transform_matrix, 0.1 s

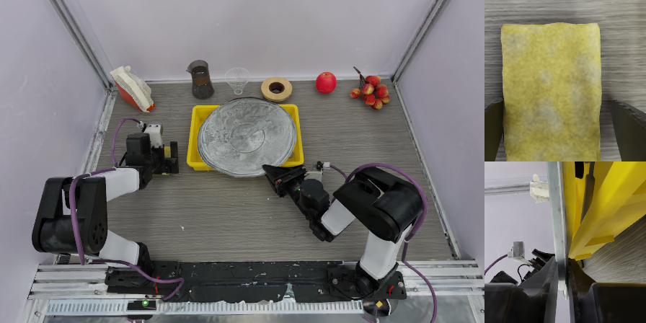R 304 -37 84, 86 48 -18, -14 -11 -98, 9. L 351 316 24, 73 2 -68, 3 -100 0, 84. Camera -115 2 853, 50 5 -87, 5 -100 -3
right matrix: 0.491 -0.143 0.859 0.304 -0.871 -0.111 0.479 -0.037 0.027 -0.983 -0.179 0.084; gripper: 0.009
left matrix: 0.680 0.033 0.732 0.351 0.025 -0.999 0.022 0.316 0.733 0.003 -0.681 0.024; gripper: 0.084

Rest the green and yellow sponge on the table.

right matrix: 0.490 -0.139 0.860 0.305 -0.871 -0.105 0.479 -0.037 0.024 -0.985 -0.173 0.086; gripper: 0.047
left matrix: 0.701 0.033 0.712 0.346 0.024 -0.999 0.022 0.317 0.713 0.002 -0.701 0.032
